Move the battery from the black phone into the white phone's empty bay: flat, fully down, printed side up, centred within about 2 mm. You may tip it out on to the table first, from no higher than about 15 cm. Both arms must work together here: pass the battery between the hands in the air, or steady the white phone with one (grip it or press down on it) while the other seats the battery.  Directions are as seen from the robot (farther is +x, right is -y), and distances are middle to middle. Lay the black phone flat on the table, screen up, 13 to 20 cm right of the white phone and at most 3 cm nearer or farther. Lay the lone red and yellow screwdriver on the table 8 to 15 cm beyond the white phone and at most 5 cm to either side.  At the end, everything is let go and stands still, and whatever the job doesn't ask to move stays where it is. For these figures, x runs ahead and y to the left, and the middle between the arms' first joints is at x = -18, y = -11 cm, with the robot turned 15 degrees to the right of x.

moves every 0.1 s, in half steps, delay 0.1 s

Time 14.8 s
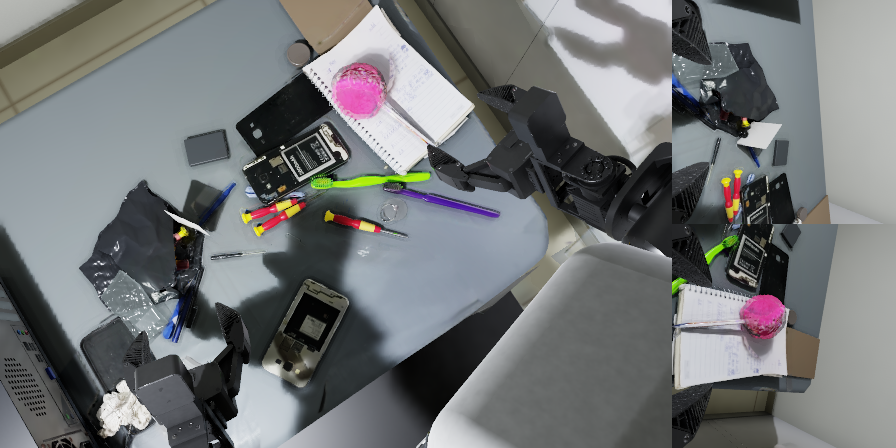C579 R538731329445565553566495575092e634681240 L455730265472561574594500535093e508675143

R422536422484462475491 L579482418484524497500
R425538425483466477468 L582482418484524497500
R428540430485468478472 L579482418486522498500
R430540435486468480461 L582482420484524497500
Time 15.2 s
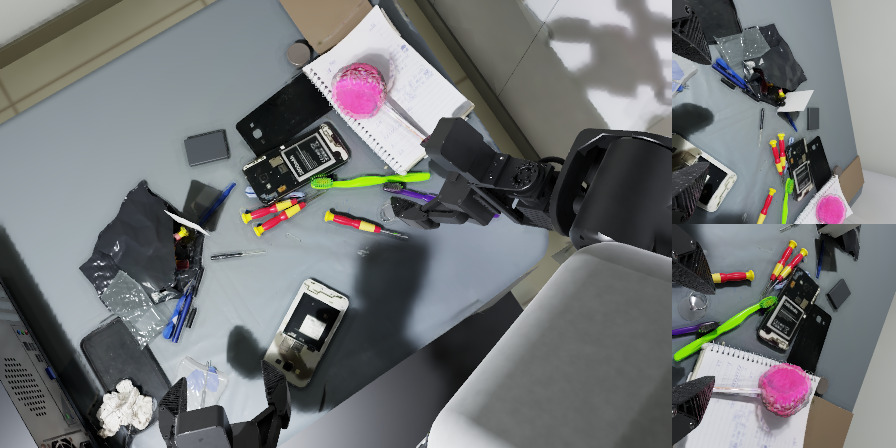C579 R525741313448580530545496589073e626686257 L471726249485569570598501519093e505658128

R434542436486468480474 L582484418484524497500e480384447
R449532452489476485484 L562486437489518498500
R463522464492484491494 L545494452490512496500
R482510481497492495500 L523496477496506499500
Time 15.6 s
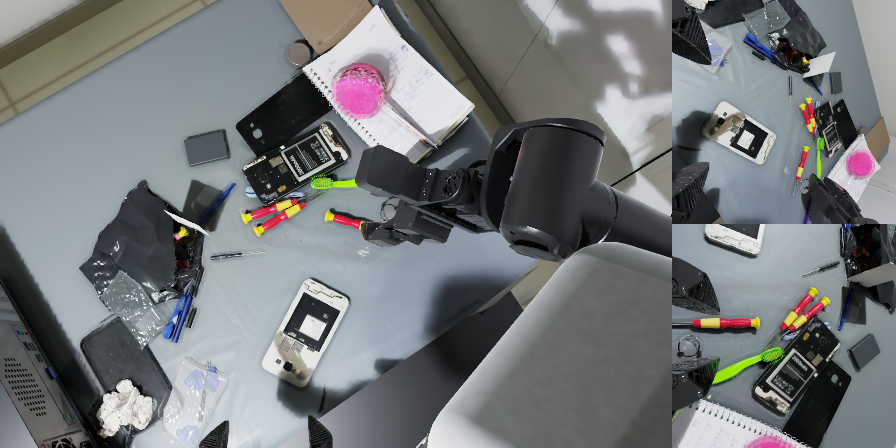C579 R515748302455588514528499596042e613689269 L484724236495575566600501506093e503640119

R491502492 L509498492
L501500499
hold
hold
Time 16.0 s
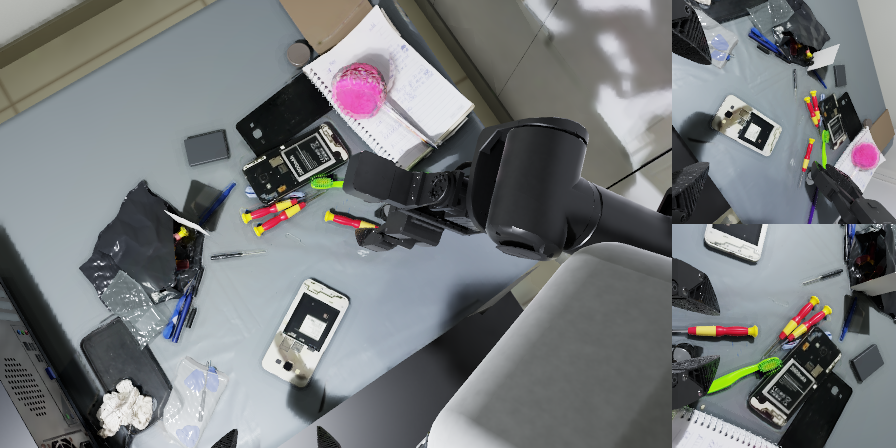C579 R513749300456589512525500597040e610689271 L487723233498576564600500504093e502635118

R496514496499500501494
R493528496500500500494
R494546495499500499495
R491554495
R497544495
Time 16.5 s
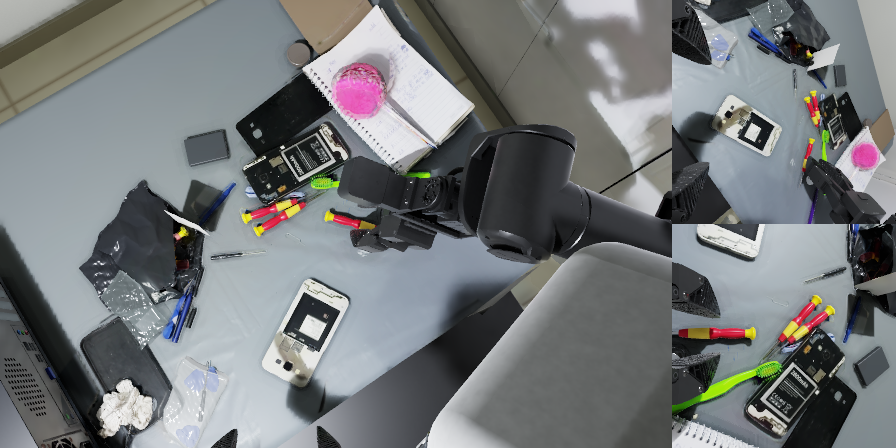C579 R511755300456589511525500597035e610689270 L487723233498576564600500504093e502635118

R503528494
R500512497e506496508
R501504499e505496510
R502500504
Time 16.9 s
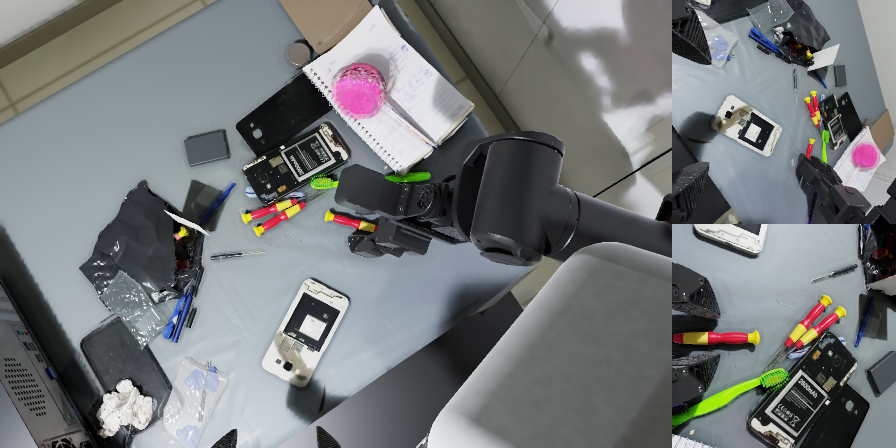C579 R510760299456589511525501597034e610689270 L486723233498576564600500504093e502635118

hold
hold
R501500501500500500466
R501500501500500500466
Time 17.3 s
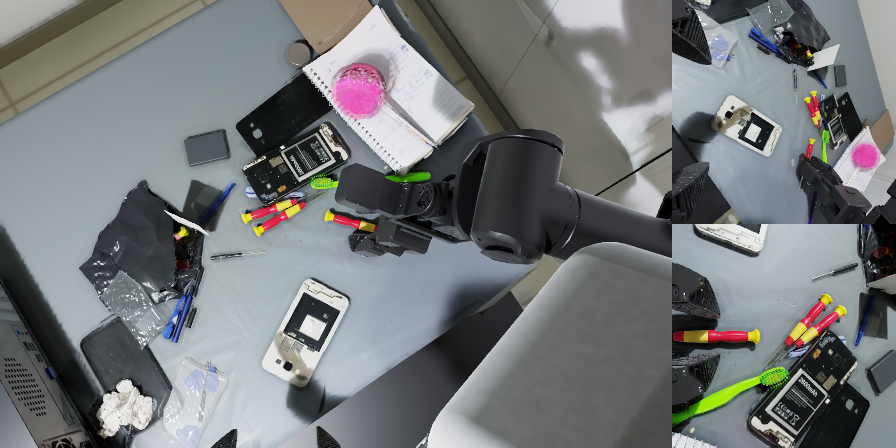C579 R510760299456589511525501597030e611689271 L486723233498576564600500504093e502635118

R501500501500500500475
R499500501500500500489
R500500500500500500489
R500500500500500500489
R500490500
R500478500
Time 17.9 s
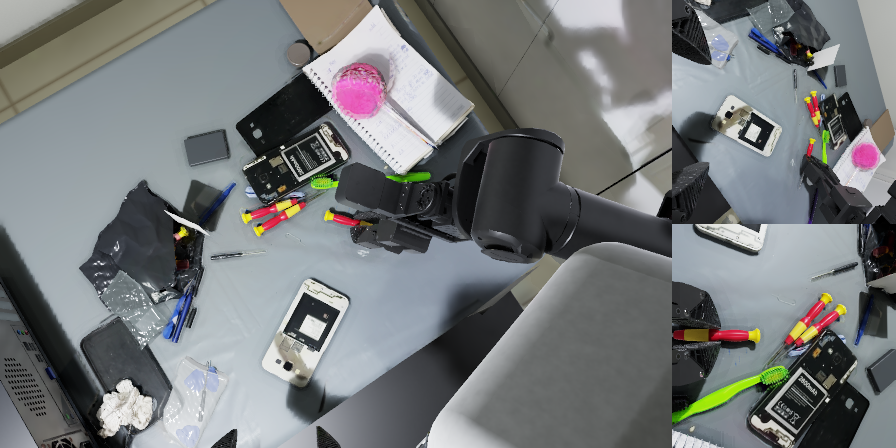C579 R511760299456589511525500597012e611689271 L486723233498576564600500504093e502635118

R499470501
R496468502
R496480502
R496492502
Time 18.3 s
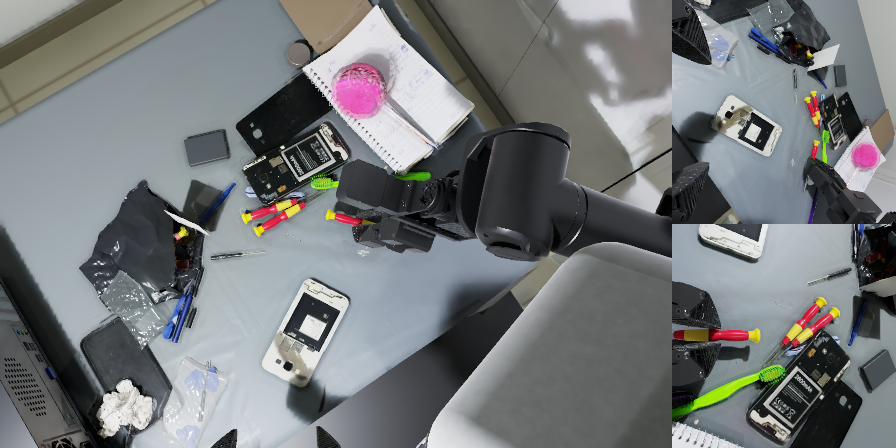C579 R511755299456589511525500597012e610689271 L486723233498576564600500504093e502635118

hold
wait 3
R485494492500492500490
R471486485500484500490
R446478468501472501490
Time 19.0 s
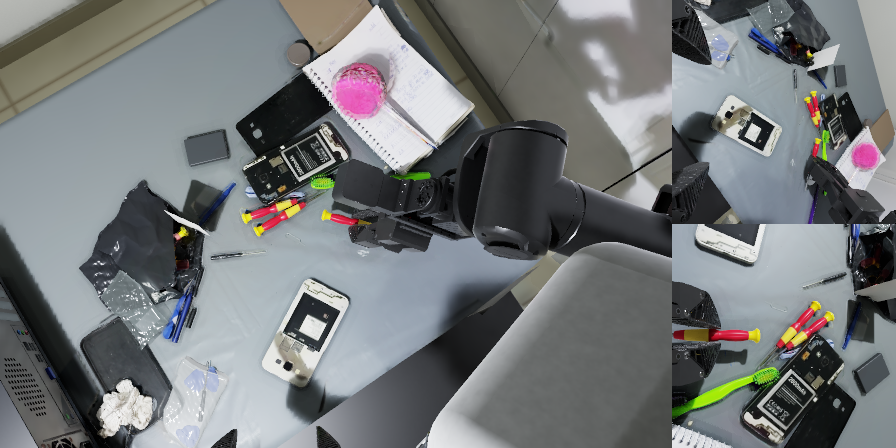C579 R509754298456589509522501598012e608688274 L486723233498576564600500504093e502635118

R428472457503462500490
R415482448501456499490
R408494450501454499490
R408510447503452500490
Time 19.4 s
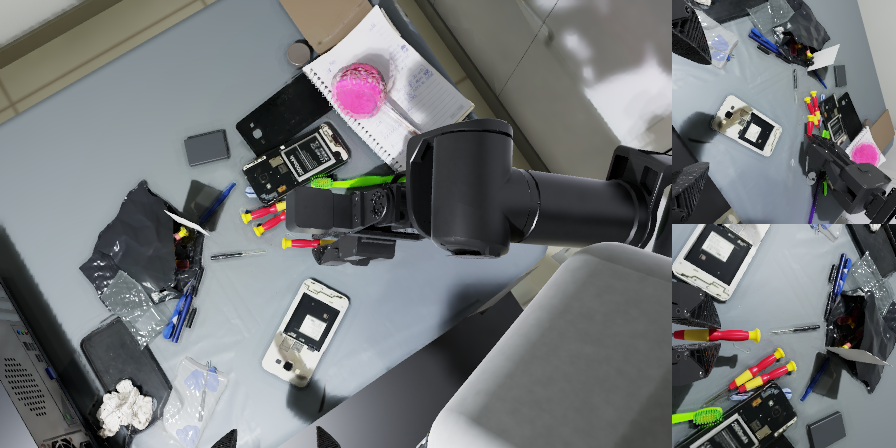C579 R494750288455589497495501600012e597685285 L486723233498576564600500504093e502635118

R409516448503452500490e407448567
R418524451504454498490e405448552
R420528461504458498490
R449538473503472497490
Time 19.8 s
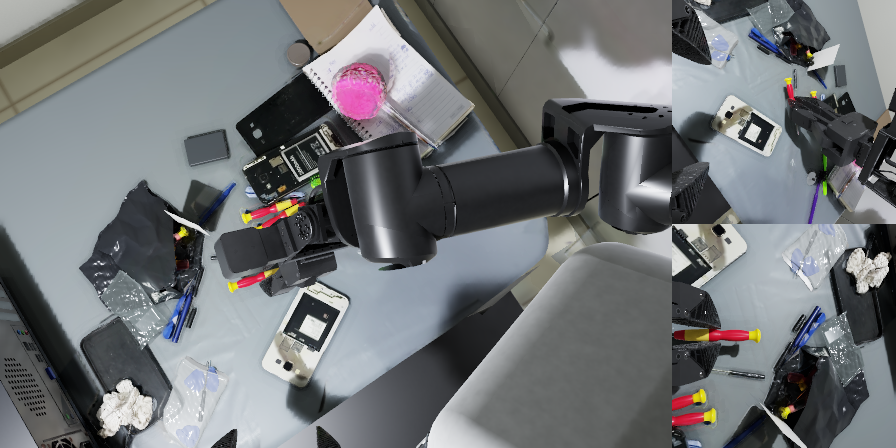C579 R475753277457589482463501593012e580676296 L486723233498576564600500504093e502635118

R474544490504484498490
R496536499501494499490
R501522499
R503510500
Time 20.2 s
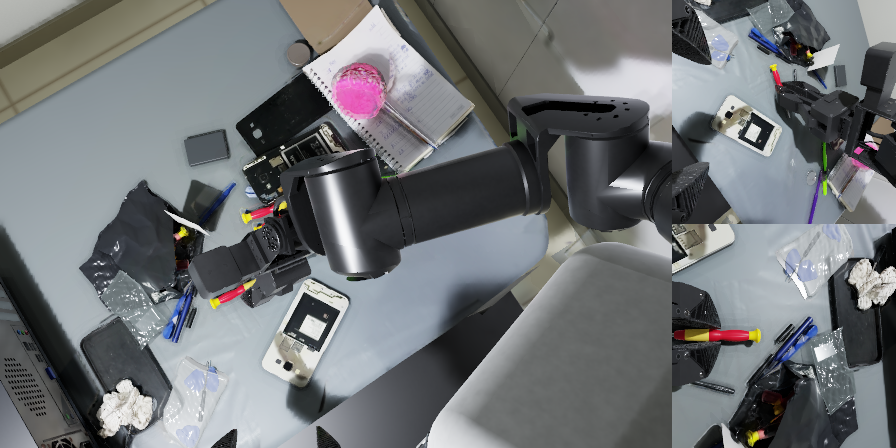C579 R469759274460589479454500589012e571673296 L486723233498576564600500504093e502635118

R503506497
R503504497
R501504499
hold
hold
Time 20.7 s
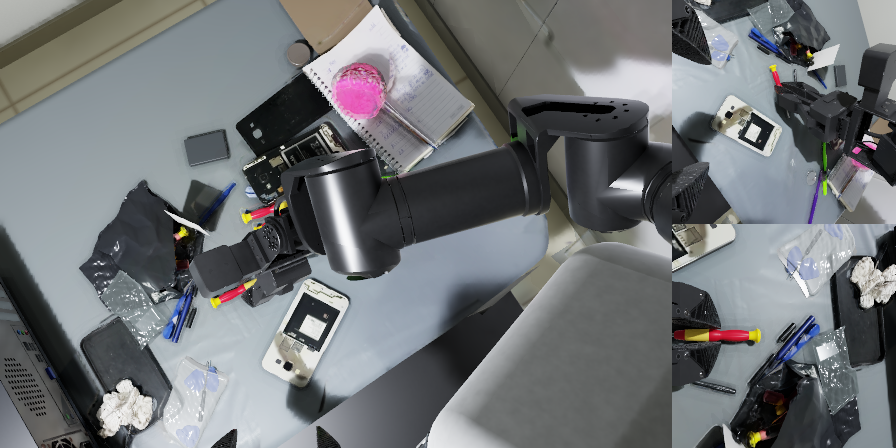C579 R469760274460589479454500589012e571673296 L486723233498576564600500504093e502635118

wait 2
R501500499500500500523
R501500499500500500523
R500500500500500500519
R500500503501500499508
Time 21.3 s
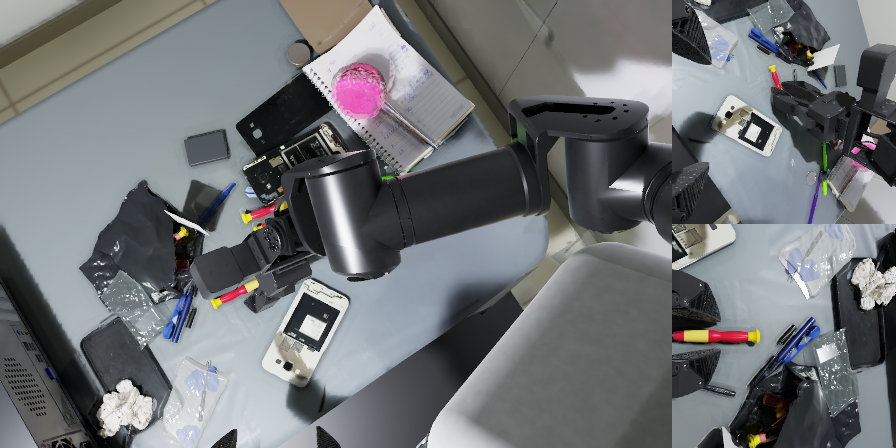C579 R470760274460589479454500589029e571673296 L486723233498576564600500504093e502635118

hold
hold
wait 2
R501488501
R501478501
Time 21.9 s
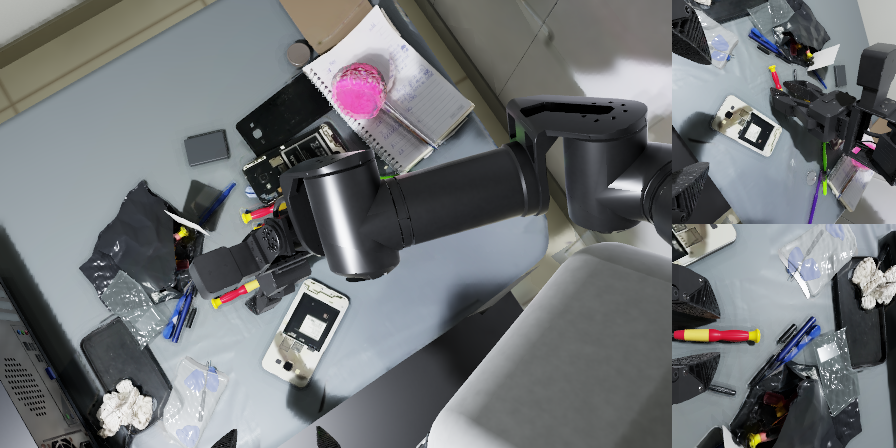C579 R470760274460589479454500589034e571673296 L486723233498576564600500504093e502635118

R505460521499500501517
R515450543499500501517
R524448572501500501525
R527452583500498503517
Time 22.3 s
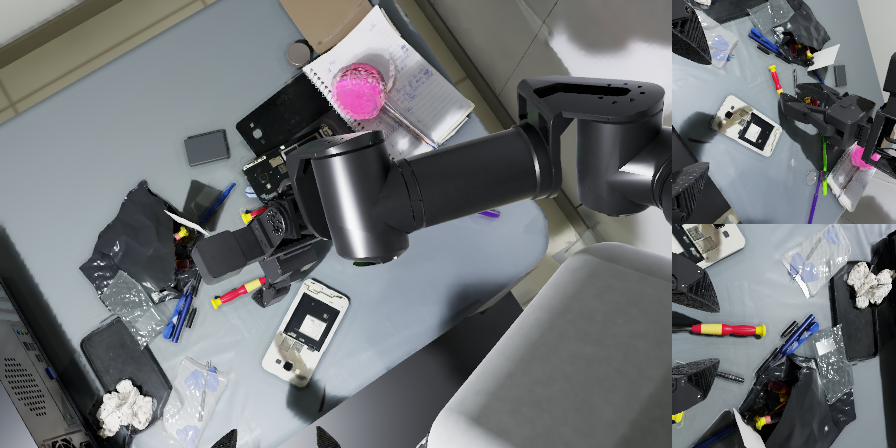C579 R472754277461589478453501588046e573671300 L486723233498576564600500504093e502635118

R532470596500498503520
R535486601501500501513
R541506604503500500517
R543516605500498500512
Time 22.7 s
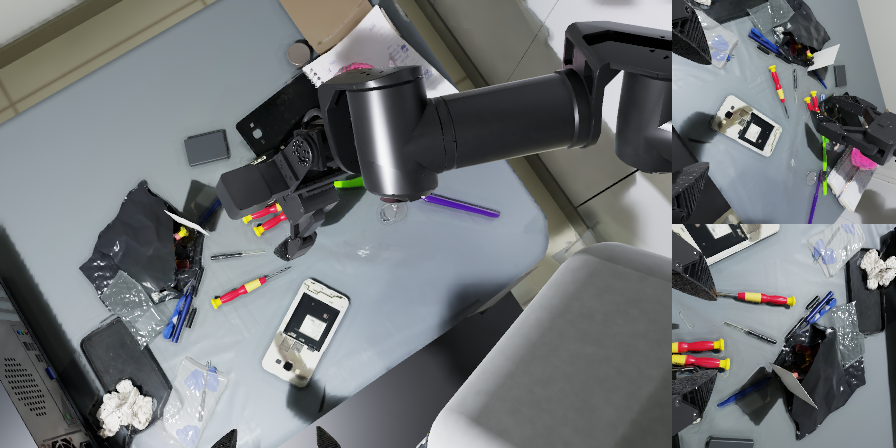C579 R478747294460589477451501587069e582665309 L486723233498576564600500504093e502635118

R544522607500498500515
R543520608501500499510
R534516582501500499506
R525510560
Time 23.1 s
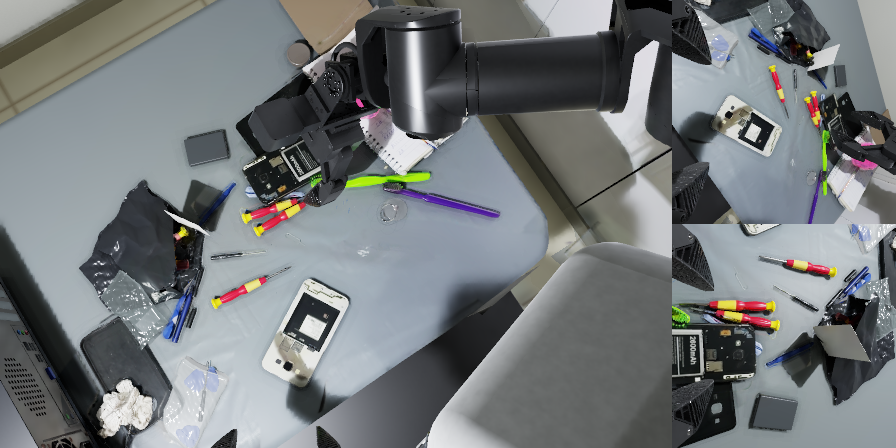C579 R486750316460588476449500586087e588660314 L486723233498576564600500504093e502635118

R513506528
R506502514
hold
hold
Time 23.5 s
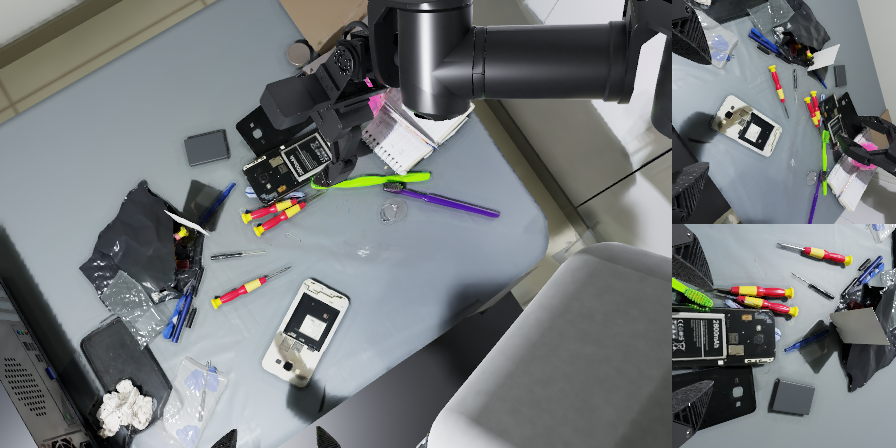C579 R489751322460588476450500586088e589659314 L486723233498576564600500504093e502635118

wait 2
R497510497500500500494
R490518493500500500494
R479532484500500500493
R473542482
R484540485
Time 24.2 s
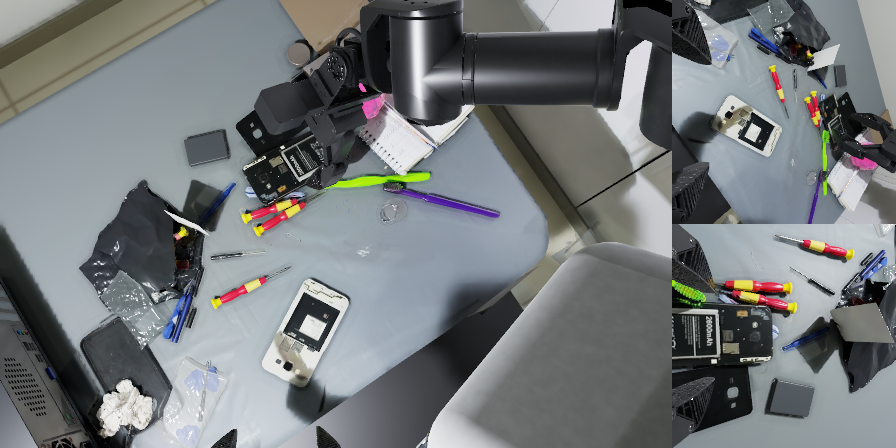C579 R486756321460588477450500586082e586661313 L486723233498576564600500504093e502635118

R492534491
R497522497
R498516496
R498508496
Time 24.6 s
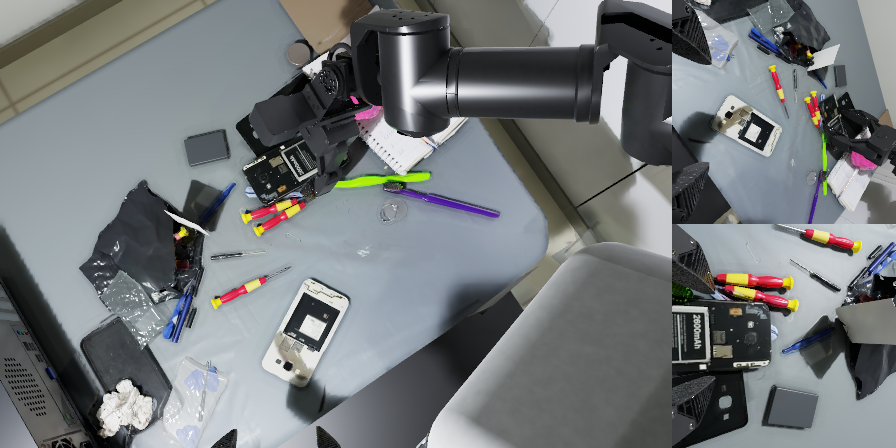C579 R484761320460589477450500586080e582663310 L486723233498576564600500504093e502635118

R498504496
R498500496
R497500497
R497500497
hold
R498500496
hold
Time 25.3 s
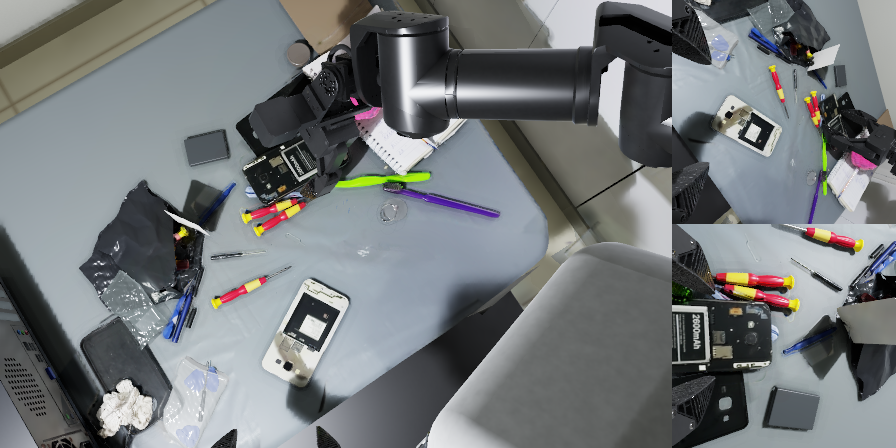C579 R484762319460589477450500586080e582664310 L486723233498576564600500504093e502635118

hold
hold
hold
R500500500500498500475
R500500500500498500475
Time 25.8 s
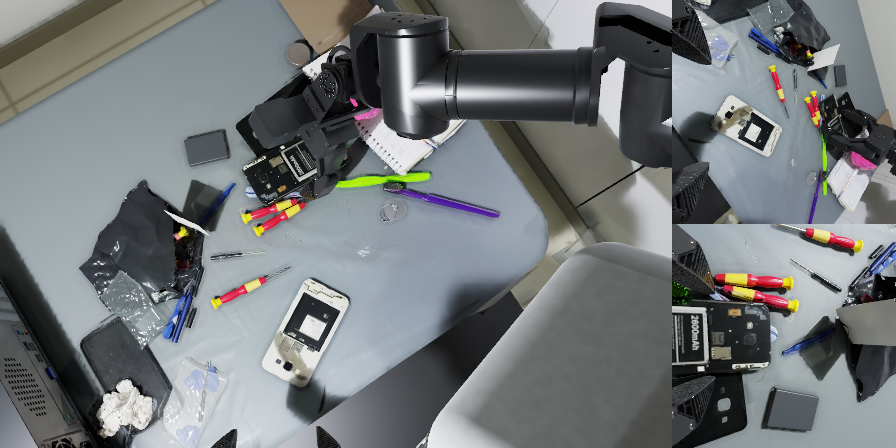C579 R484762319460588476449500586079e582664310 L486723233498576564600500504093e502635118

R500500503500500500479
R503502503500500500482
R501502501500500500482
R501502501500500500482
